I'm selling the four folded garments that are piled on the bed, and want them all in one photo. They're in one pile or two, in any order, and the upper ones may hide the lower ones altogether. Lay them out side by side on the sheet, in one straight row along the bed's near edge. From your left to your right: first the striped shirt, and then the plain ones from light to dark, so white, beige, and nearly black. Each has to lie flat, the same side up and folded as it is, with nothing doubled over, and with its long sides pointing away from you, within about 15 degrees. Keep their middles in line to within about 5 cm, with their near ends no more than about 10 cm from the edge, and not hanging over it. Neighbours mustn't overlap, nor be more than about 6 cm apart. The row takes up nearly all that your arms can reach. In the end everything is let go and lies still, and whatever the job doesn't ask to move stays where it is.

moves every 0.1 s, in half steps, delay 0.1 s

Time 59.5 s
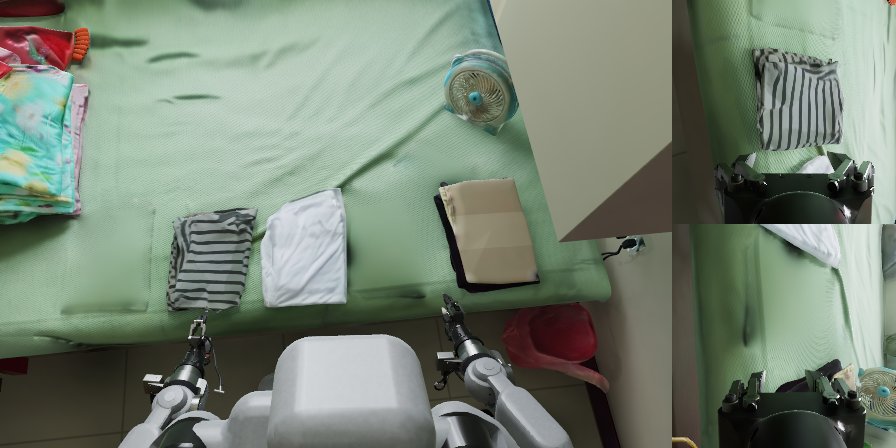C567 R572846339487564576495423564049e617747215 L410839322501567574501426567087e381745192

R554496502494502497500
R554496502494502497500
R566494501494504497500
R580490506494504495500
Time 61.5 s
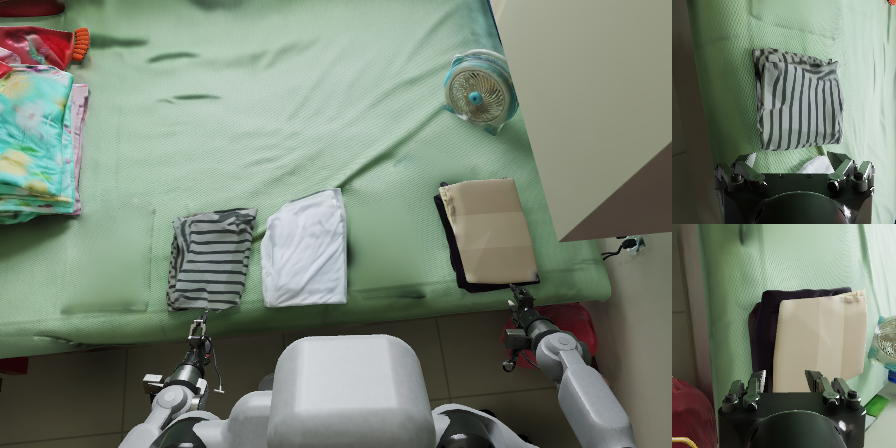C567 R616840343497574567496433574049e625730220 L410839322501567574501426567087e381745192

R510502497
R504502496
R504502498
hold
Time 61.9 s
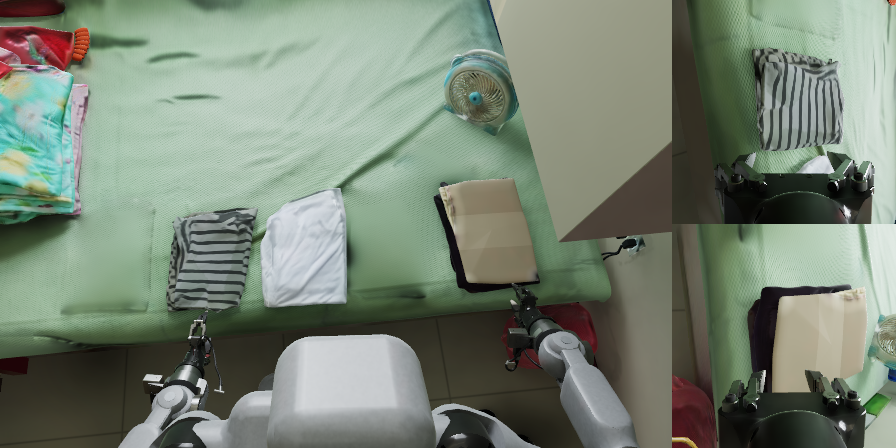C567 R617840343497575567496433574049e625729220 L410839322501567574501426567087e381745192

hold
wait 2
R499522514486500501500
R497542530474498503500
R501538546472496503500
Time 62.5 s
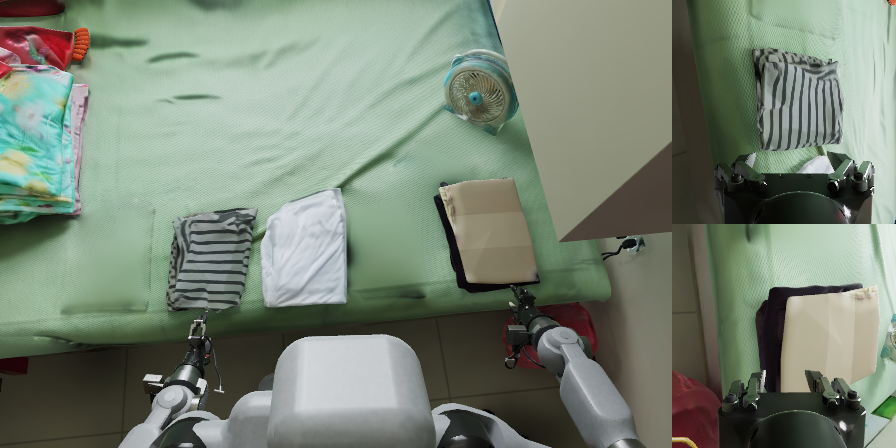C567 R616844344496580560497439580049e626730226 L410839322501567574501426567087e381745192

R506542541470498503500
R504544537472500501495
R502538538480500500495
R499532530486500501500
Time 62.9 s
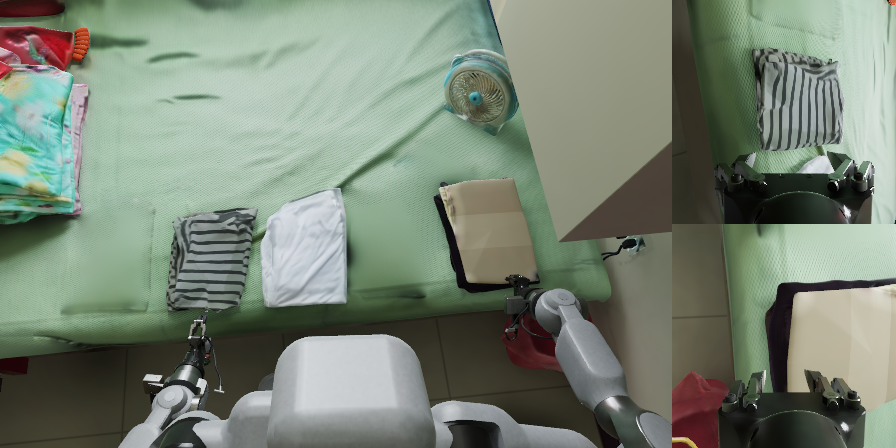C567 R616853350494591541496458591047e627737241 L410839322501567574501426567087e381745192

R502524522494502499500
R500522516
R497518506
R498510502498500502481
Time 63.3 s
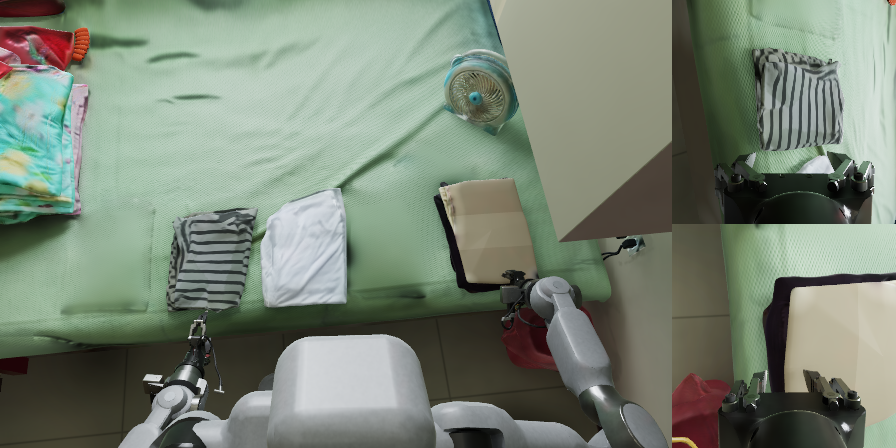C567 R617858354495593537496463593045e624746246 L410839322501567574501426567087e381745192

R500504502500500500481
R500504504500500500470
R496506500500500500480
R496504502500500500479
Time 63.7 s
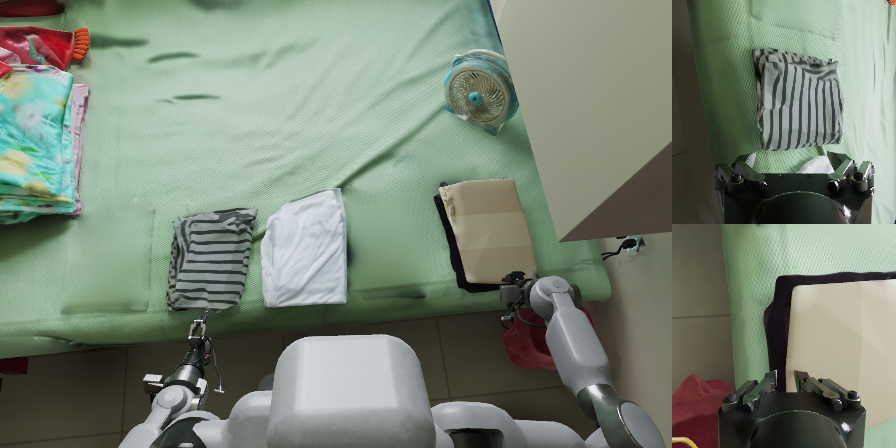C567 R617859354495593537496463593016e624747246 L410839322501567574501426567087e381745192

R496502500500500500489
R496502500500498502492
R496502500500500502492
R498502502500500500492
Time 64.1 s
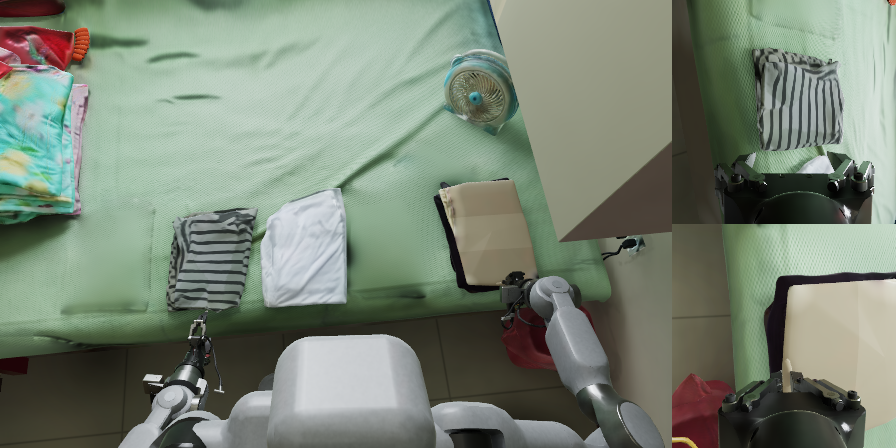C567 R617859354494593537496463593009e623747246 L410839322501567574501426567087e381745192

R498486502
R498470502
R500476502
R498492502
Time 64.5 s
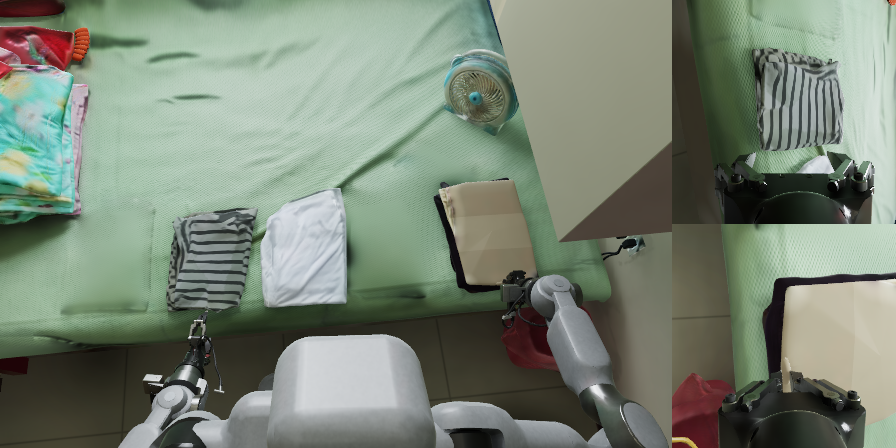C567 R617857354494593536496463593009e624746246 L410839322501567574501426567087e381745192

hold
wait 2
R471494509
R444488518500500504492
R423482528501498506492
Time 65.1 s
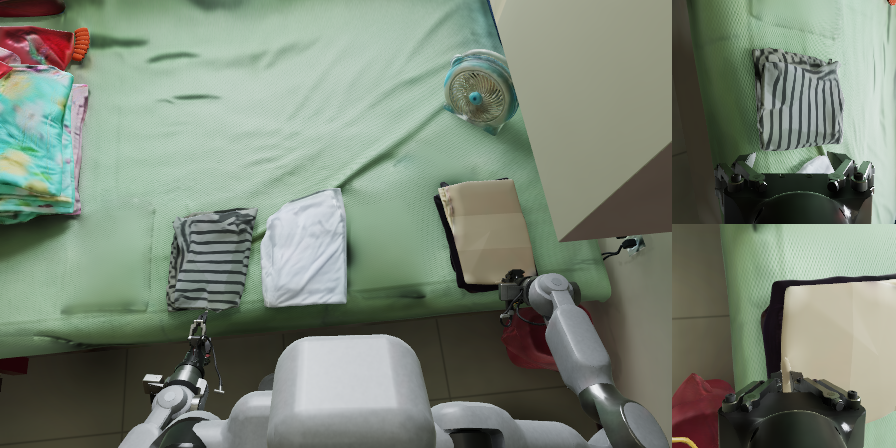C567 R616856354495593536497464593009e624745246 L410839322501567574501426567087e381745192

R450486521
R448494519501496506492
R440500520501498506492
R425498526501498508492
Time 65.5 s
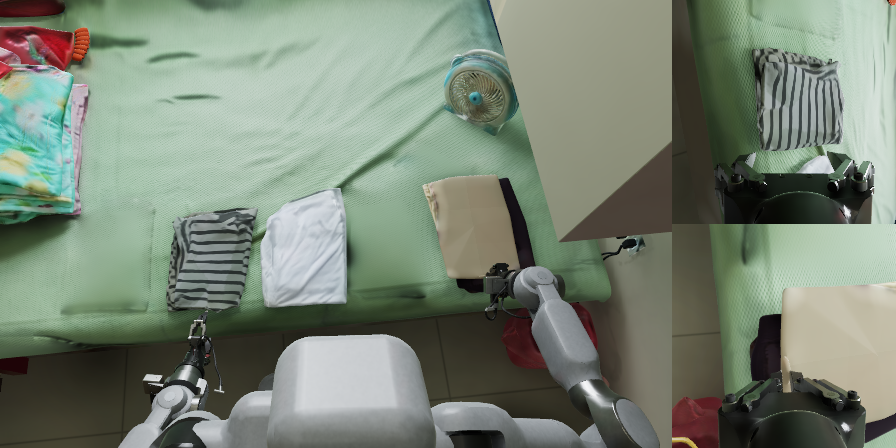C567 R602854358491593536497463593009e622750248 L410839322501567574501426567087e381745192

R448496519501498506492
R452496521501498506492
R441500522499498506492
R427498527501498508492
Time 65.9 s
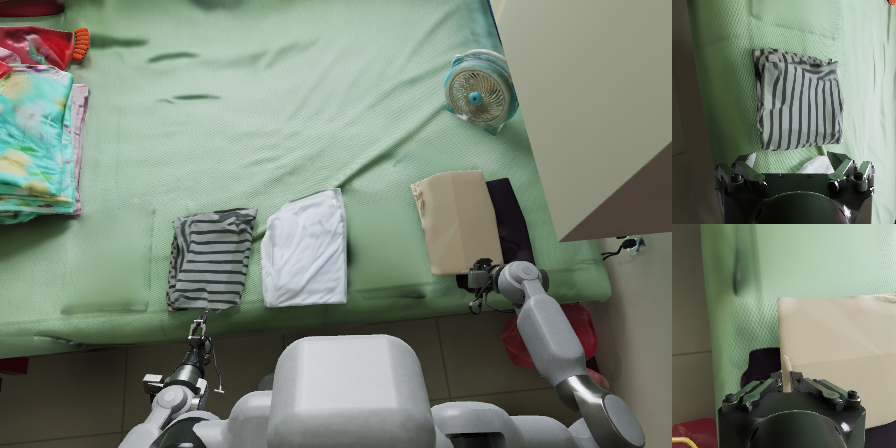C567 R592854361487592536498463593009e620755250 L410839322501567574501426567087e381745192

R452496519
R452496519501498506492
R438500520499498506492
R425500524501498508492
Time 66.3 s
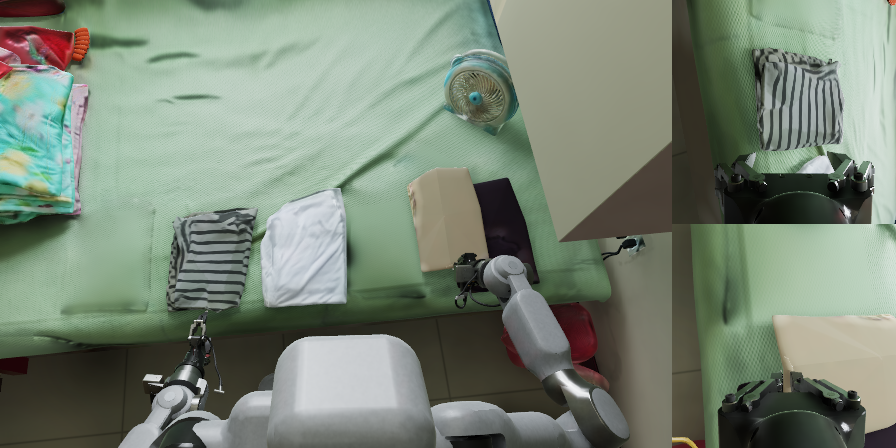C567 R579854366482592536499463593009e616761254 L410839322501567574501426567087e381745192

R448498519501498506492
R450496519501498506492
R439496524501498506492
R425498524499496508492
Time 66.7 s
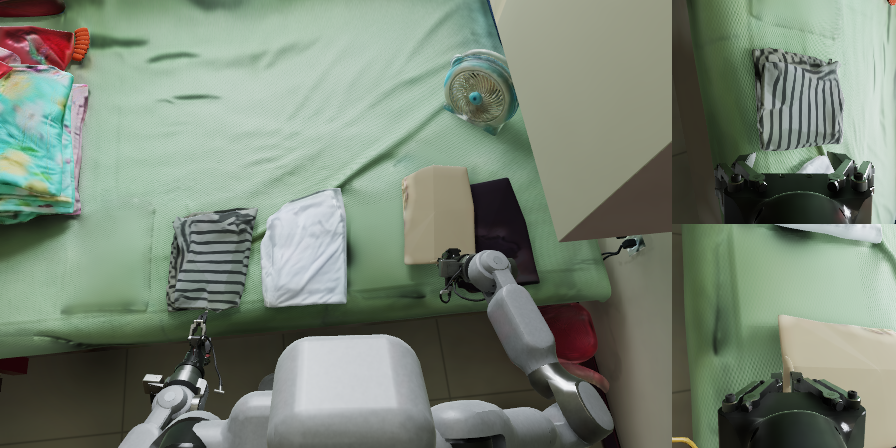C567 R567854369478590536499463593008e611766258 L410839322501567574501426567087e381745192

R452500517
R454504515501500506493
R442510514501500506493
R424512512501498508493
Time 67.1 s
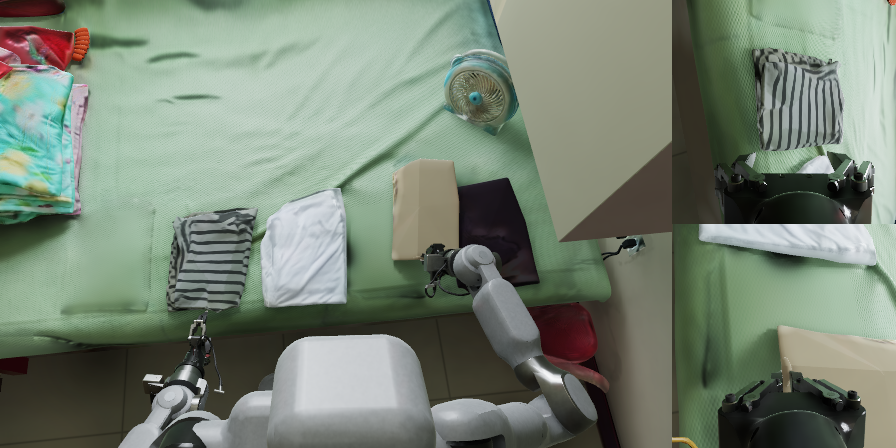C567 R558854372474590536500463593008e607770262 L410839322501567574501426567087e381745192

R455506509499498506493
R473522491
R472540477
R471540473
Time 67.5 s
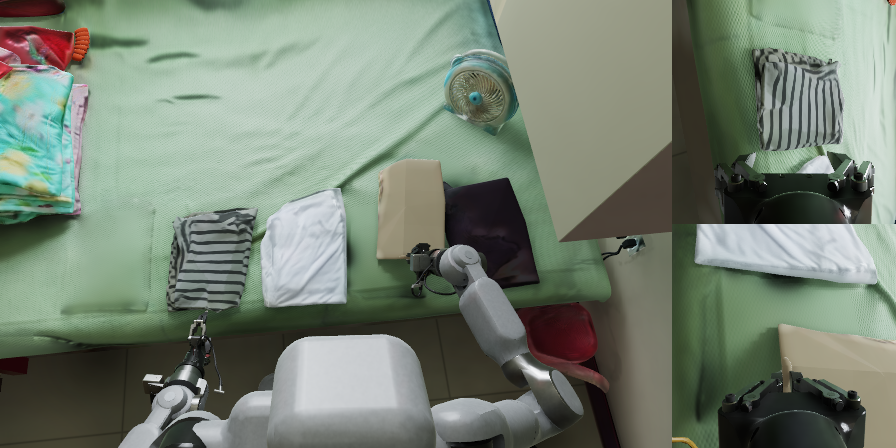C567 R546858373470588536500462593008e602774263 L410839322501567574501426567087e381745192

R475542465
R484542464
R484538462
R488528465
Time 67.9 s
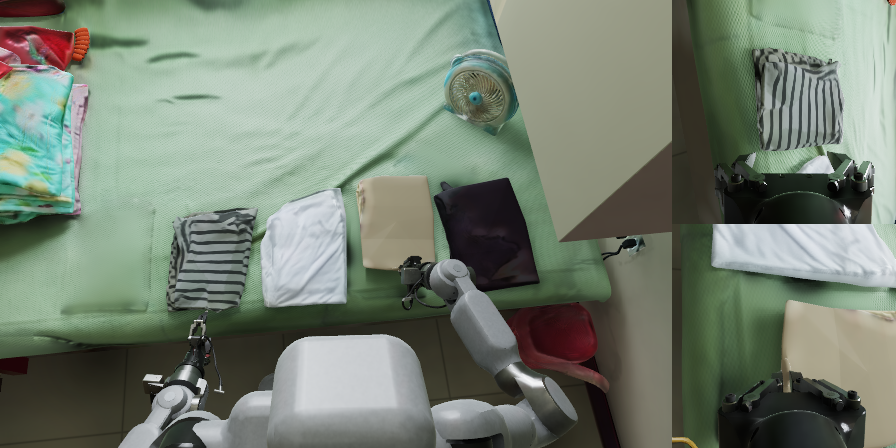C567 R542866366470589536500463593008e601777259 L410839322501567574501426567087e381745192

R493520469498500500493
R497520468
R500510484
R502508484498500500493
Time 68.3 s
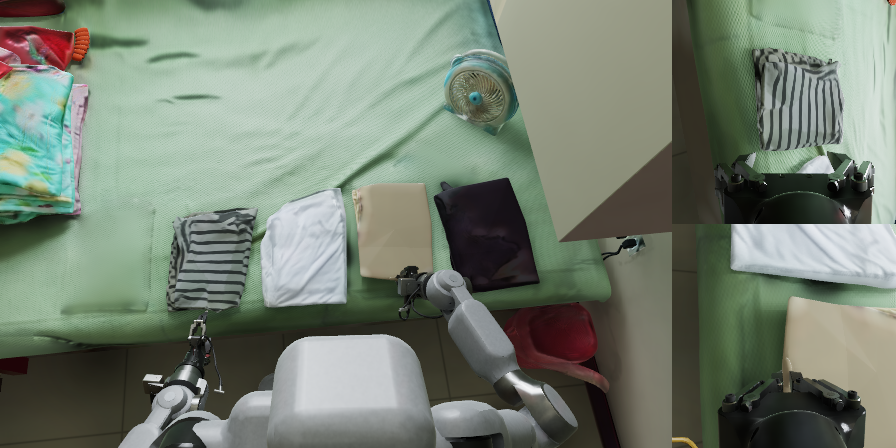C567 R540870361470589535500464593008e600777256 L410839322501567574501426567087e381745192

R502508484
R502508482496500500493
R504506484
R503506486
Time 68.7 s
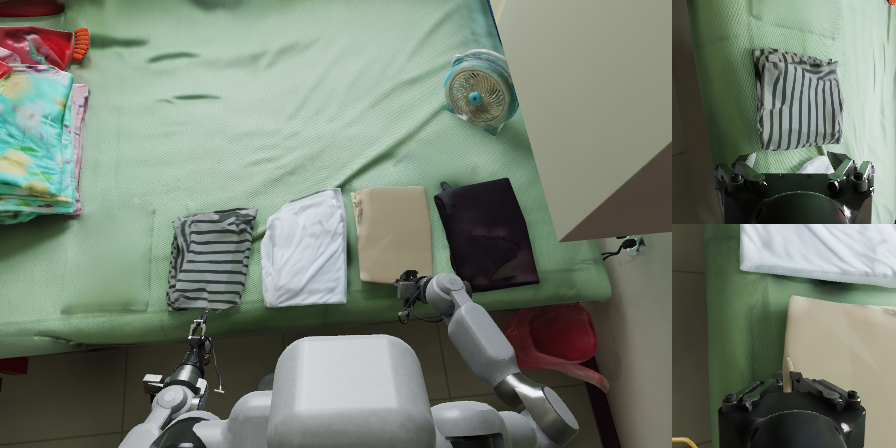C567 R540871358470589533500465594008e601777255 L410839322501567574501426567087e381745192

R502508484
R503508486
R503504490
R504502496
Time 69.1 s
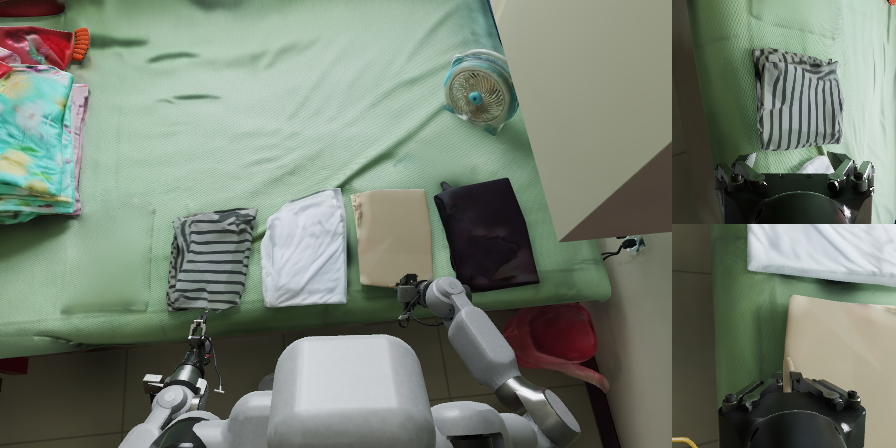C567 R540872355470589533500465594008e601777253 L410839322501567574501426567087e381745192

hold
hold
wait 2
R502500500498500500514
R502500500498500500513
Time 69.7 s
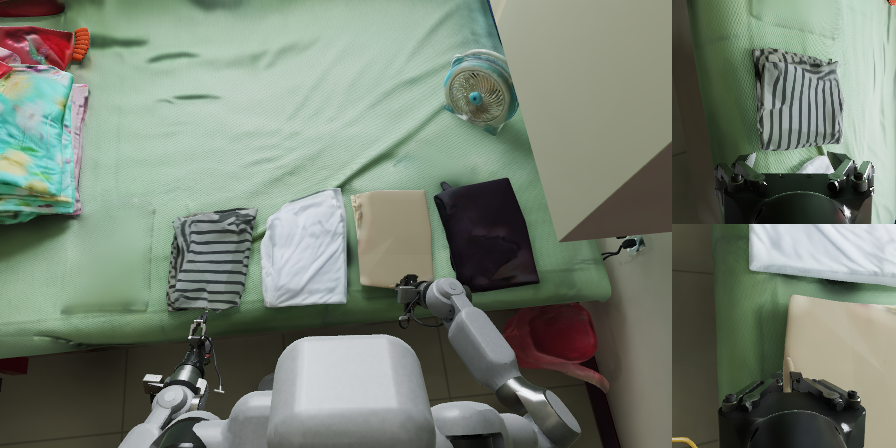C567 R540872355470590533500466594008e601777253 L410839322501567574501426567087e381745192

R502500502500500500510
hold
hold
hold
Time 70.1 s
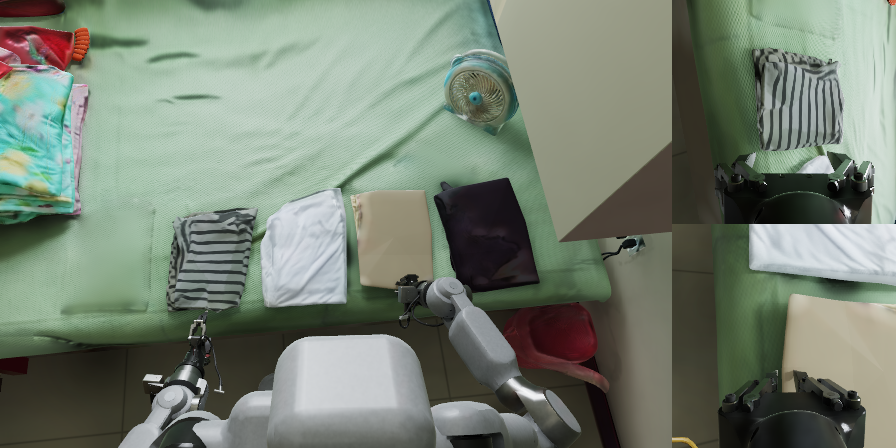C567 R540872355470590532500466594019e602776253 L410839322501567574501426567087e381745192

hold
R505476494
R509454489
R519436474
R525432454
R545460458502498496500
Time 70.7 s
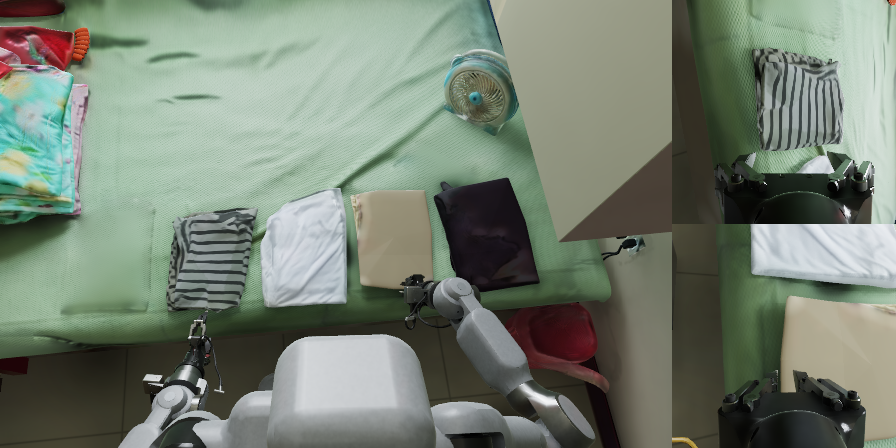C567 R544863351470590532501466594019e607772250 L410839322501567574501426567087e381745192

R557488472505498492500
R565504477505498492500
R542502484505498494500
R544506486503500494500
